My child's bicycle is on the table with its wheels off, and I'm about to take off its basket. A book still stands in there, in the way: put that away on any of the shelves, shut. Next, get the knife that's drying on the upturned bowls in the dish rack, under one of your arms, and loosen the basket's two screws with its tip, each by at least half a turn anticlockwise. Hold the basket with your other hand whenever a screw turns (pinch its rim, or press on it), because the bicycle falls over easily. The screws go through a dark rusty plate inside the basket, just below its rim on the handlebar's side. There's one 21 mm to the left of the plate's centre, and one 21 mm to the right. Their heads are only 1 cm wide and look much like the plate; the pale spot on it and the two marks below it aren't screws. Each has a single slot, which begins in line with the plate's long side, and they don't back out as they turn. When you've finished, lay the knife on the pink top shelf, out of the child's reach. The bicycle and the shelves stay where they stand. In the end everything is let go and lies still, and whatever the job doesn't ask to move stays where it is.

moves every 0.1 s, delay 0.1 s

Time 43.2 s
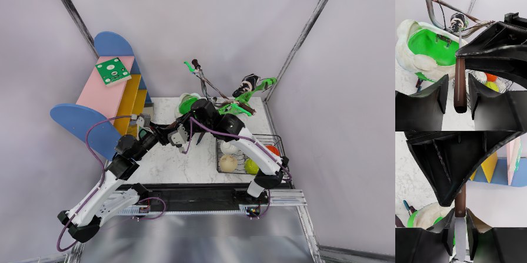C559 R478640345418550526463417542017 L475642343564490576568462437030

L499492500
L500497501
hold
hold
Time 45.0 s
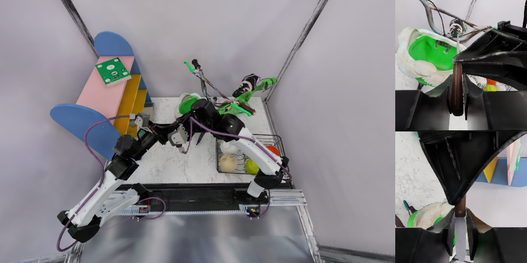C559 R478640345418550526463417542017 L475639343564486576568464436014

L500502500
L501502500
L501502500
L501502500
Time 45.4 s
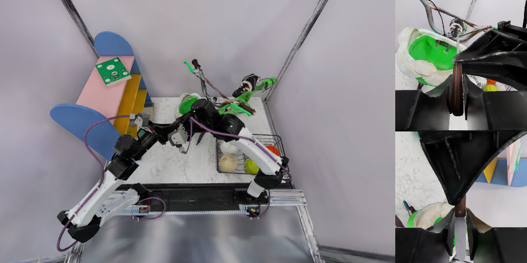C559 R478640345417550526463417542017 L475639343564487576568464436014

hold
hold
L500502501
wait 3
R500501500500501500528
R500501500500501500528
R500501500500501500526
L500495499
L499490498504500497490
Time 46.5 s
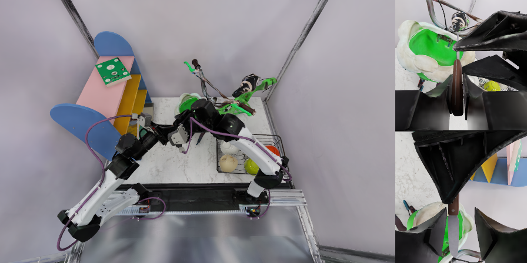C559 R478640345418550526463417542044 L475642343564491576569464437014

L499489498504500496490
L498490499504500496490
R502497499 L498491499503500497490
R504496498 L499494499502500498490
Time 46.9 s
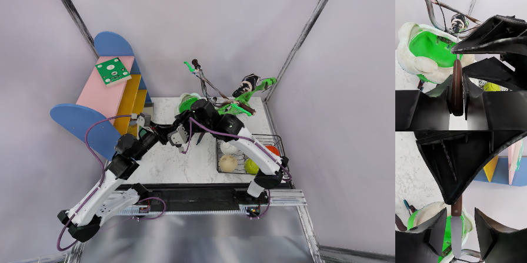C559 R478640346418551527463418542044 L475640343564489576569464437014

R513490493500502499510
R522484487499504498510
R534484487499508495516 L497505509499502502490
R544484488498511493510 L493508519498504504490
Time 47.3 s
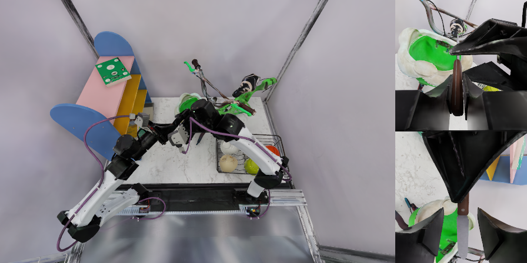C559 R480640346420552528462418543055 L475638343564486576568465436014

R549497495497515491513 L491510525498505505490
R553509502496518488507 L494510523498508506490
R547514504496517489505 L501504513499510504490
R547520508496518488507 L502503510500511504490
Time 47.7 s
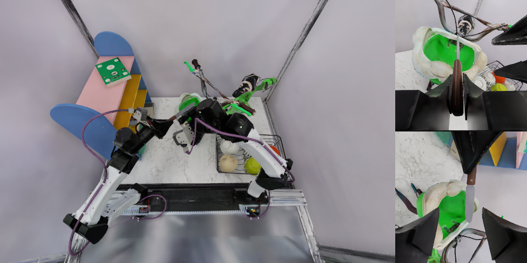C559 R490638345427558537461421547068 L470643352564492577570466438014

R548525513496519487507 L500497508502510503490
R545523513496518488505 L499494508503509503490
R543520512496517489507 L499497509503508503490
R538516509497516491507 L500498507503507503490
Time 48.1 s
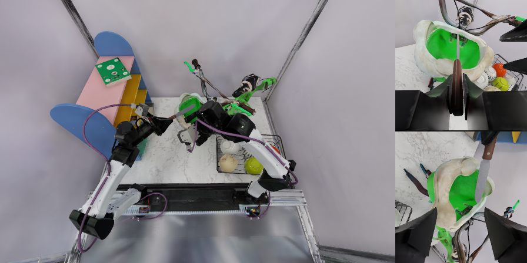C559 R500645349440566546460426555076 L469647356569496572567466434014

R536514507497514492505 L500498506503506503490
R533512505498513493500 L500498506503505503490
R527508503498510494500 L500498505503504503490
R522507501498509495500 L499499505502504503490
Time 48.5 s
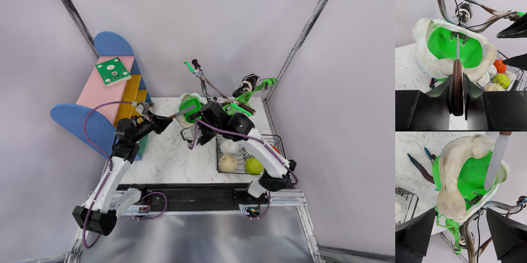C559 R506649353451571551461430560082 L468649359572497569565468431014

R517507500498508496500 L499499506502503502490
R515509501498507496500 L498500507502503502490
R514511501498507496500 L498501507502503502490
R512510502498507496500 L498502507501503503490
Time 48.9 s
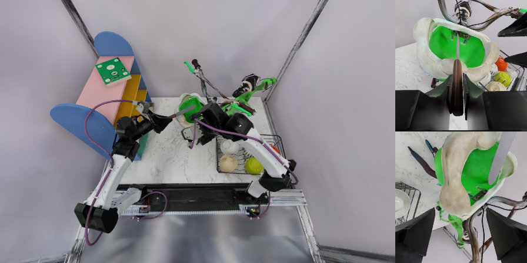C559 R508652354456572553462432562082 L468650360574497567563469429014

R511509502498507497500 L498504507501503503490
R510505502499506498500 L499503505500502503490
R509505501499505498500 L500500503
R507504500499504499500 L500498501
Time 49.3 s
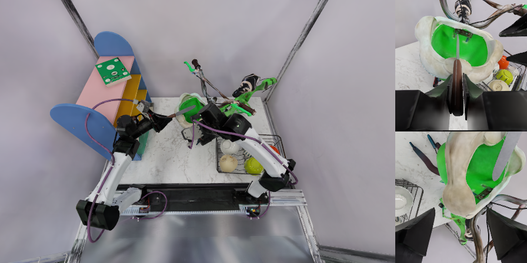C559 R510654354460574554463433564082 L467651362575498566563470428014

R507502500499503499500 L500497501
R506501500 L500497501
R506499500 L500497501
R505499500 L500497501
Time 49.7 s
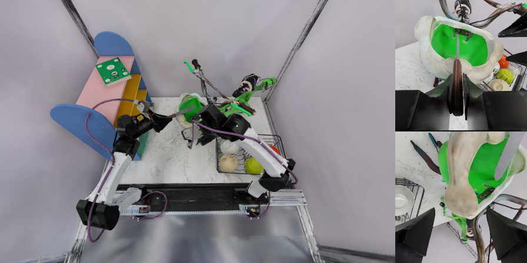C559 R510655355461574554463433565082 L467651362575498566562471428014

R505499500 L500498501
R505499499
R504499499 L499503500
R502499498 L499503500
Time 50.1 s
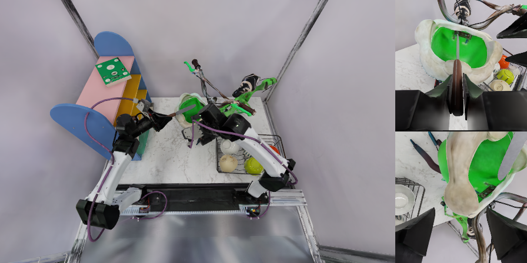C559 R511655355462575555464434566082 L467650362576498565562472427014

R501498499 L500502500
R501498499
R500497500
R500497500
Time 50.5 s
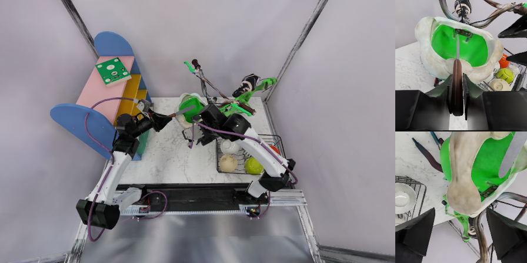C559 R512655355463575554463435566082 L467651362576499565563471427014

R499497500
R499497500
R499497500
hold
hold
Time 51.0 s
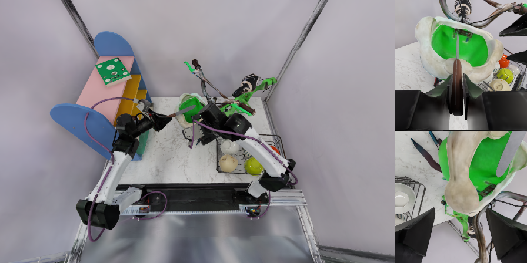C559 R512654355462575555464434566082 L467651362576499565563471427014

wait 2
R497506503498500499500
R495511506496500498500
R495510506496500498500
R493515508494500497495
R492518507493499497495
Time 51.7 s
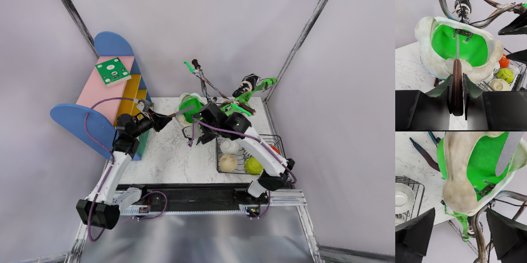C559 R512654356463575554464434566081 L467651362576499565563471427014

R491518507493499497500
R493515504494499497500
R493514503494499497500
R493513503494499498500
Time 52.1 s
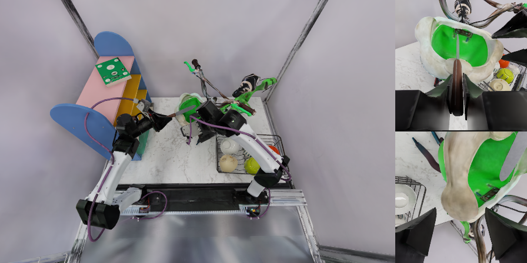C559 R510657358465578552463438569077 L467651362576499565563471427014

R493514504494499498500
R493517505493499497500
R494515504494499497500
R495513502495499498500
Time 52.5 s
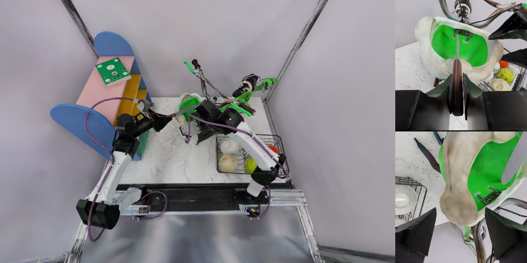C559 R509658359466580550462440571077 L467651362576499565563471427014

R496511500496499499500
R497509499497499499500
R497509500497499499500
R497509500497499499500
R497508500497499499500
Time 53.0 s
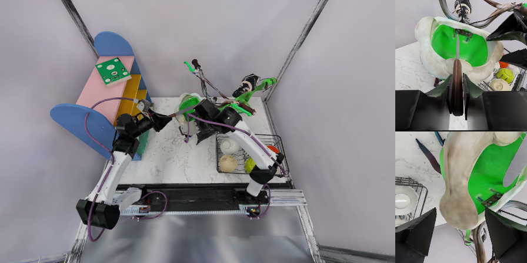C559 R509659360466581548462441571077 L467651362576499565563471427014

R497508500
R498507500
R499504500
hold
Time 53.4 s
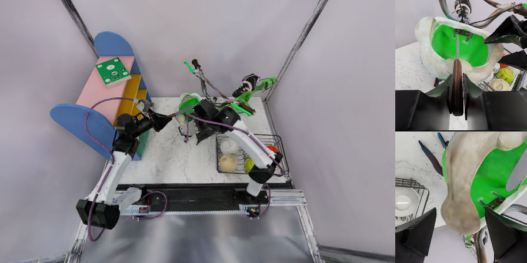C559 R508661360467582546461443572077 L467651362576499565563471427014

R501500500500500500460
R501500500500500500460
R501500500500500500460
R501501499500500500460
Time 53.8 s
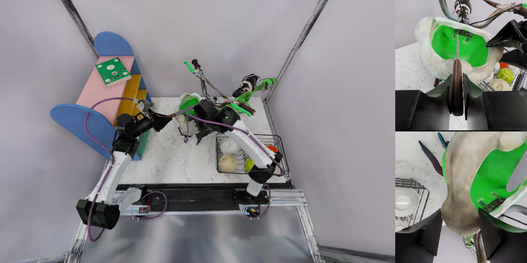C559 R508661360467582546461443572056 L467651362576499565563471427014

R501501499500500500460
R501501499500500500460
hold
hold
hold
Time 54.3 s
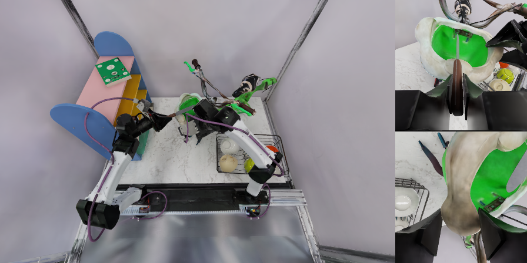C559 R508661360466582546461443572056 L467651362576499565563471427014

hold
hold
hold
L500501501507502505490
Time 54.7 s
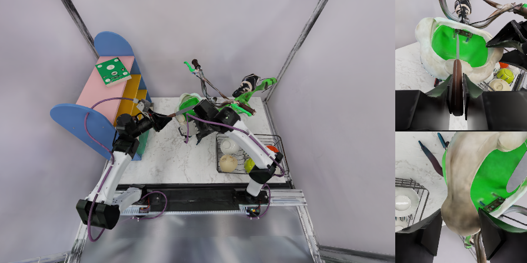C559 R508661360466582546460443572056 L467651362576499565563471427014

L501501501513503510490
L502501501519504515490
L504502500523506517490
L504502500525507519490
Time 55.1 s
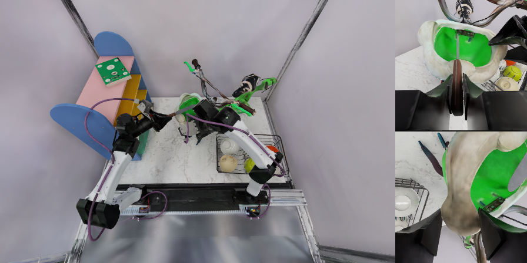C559 R508661360466582546460443572056 L467651363576498565564483425014

L505502499526508520490
L505504499525508520490
L506503498525508520490
L506502498526508520490
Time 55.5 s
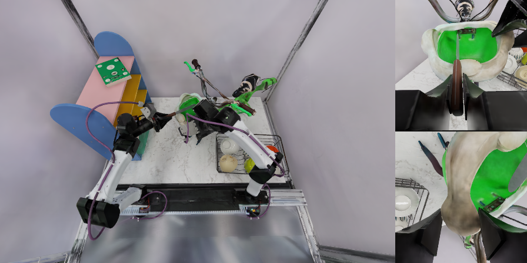C559 R508661360466582546460443572056 L467651363580498560560511421014

L506502498526508520490
L505502498525507521490
L505503498525507521490
L505504498524507521490
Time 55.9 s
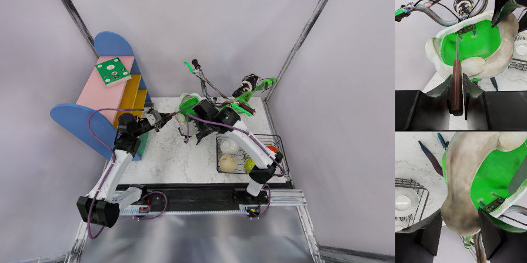C559 R508661360466582546460443572056 L468650364583499555551540424014

L505506498523508521490
L505507498523508521490
L505508498523508521490
L506508496523508521490
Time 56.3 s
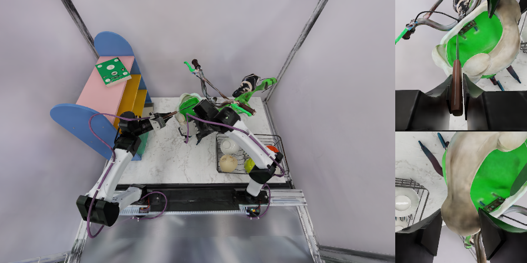C559 R508661360466582546460443572056 L469650364586502551538565434014

L506508496522508521490
L506507496522508521490
L506507497522508520490
L505509496522508520490
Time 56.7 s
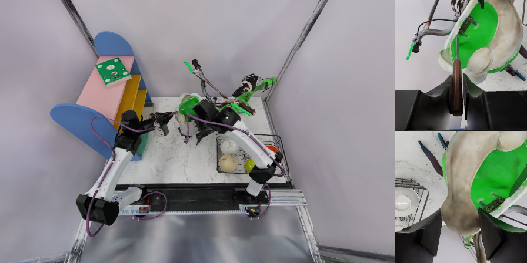C559 R508661360466582546460443572056 L470650364588507548521584450014

L506510496522508521490
L506509496522508521490
L506507496522508521490
L505508496522508521490
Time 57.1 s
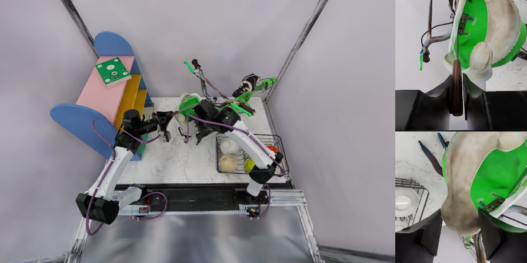C559 R508661360466582546460443572056 L471651364588513545502595470014

L504509496522507521490
L504510497521507521490
L504510497521507521490
L503509497515505516490
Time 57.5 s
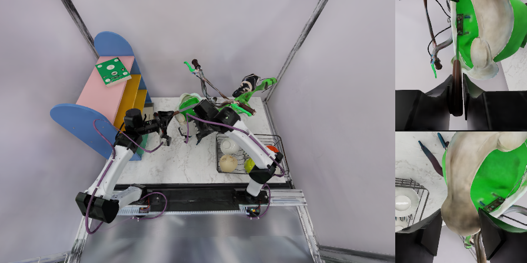C559 R508661360466582546460443572056 L472651364588519544483598492014

L503509497509504510490
L502508496503503506490
L502508496500502504490
L502508496499502503490
